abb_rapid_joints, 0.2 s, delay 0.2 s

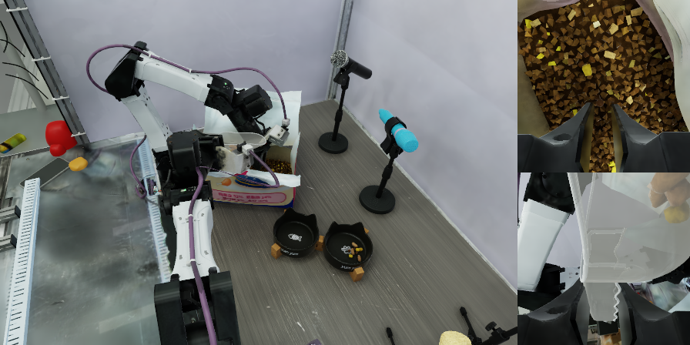R joints 81 71 53 6 20 85, 86 113 312, 47 86 -19, 4 -23 -97, 26. L joints -23 74 51 -33 14 19, 266 156 124, 39 -44 -81, -72 -69 2, 15. Camera 8 -529 843, 24 65 -72, 94 -34 0
T_ROB_R: MoveAbsJ [81.3,70.8,53.5,5.8,20.1,84.9], vmax, fine, tool0;
T_ROB_R: g_MoveTo 25.9;
T_ROB_L: MoveAbsJ [-23.2,73.7,51.1,-33.5,13.9,18.6], vmax, fine, tool0;
T_ROB_L: g_MoveTo 15.4;

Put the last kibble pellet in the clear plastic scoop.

T_ROB_R: g_MoveTo 0.0;
T_ROB_L: MoveAbsJ [-22.9,74.2,49.1,-30.4,14.3,19.2], vmax, fine, tool0;
T_ROB_L: g_MoveTo 15.2;
